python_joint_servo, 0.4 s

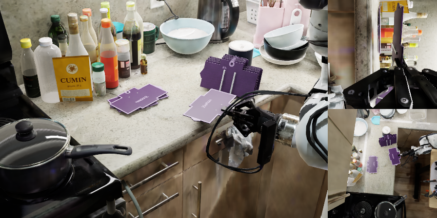R joints -42 41 -4 -133 116 89 -82, 519 -202 49, 94 34 -1, 1 0 100, 3. Camera -243 638 764, 66 -52 -54, -62 -78 0
arm.servo_j([-0.734, 0.722, -0.073, -2.328, 2.016, 1.554, -1.437])
arm.gripper.move(0.003)

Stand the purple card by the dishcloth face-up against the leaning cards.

arm.servo_j([-0.740, 0.679, -0.063, -2.342, 2.007, 1.591, -1.286])
arm.gripper.move(0.000)
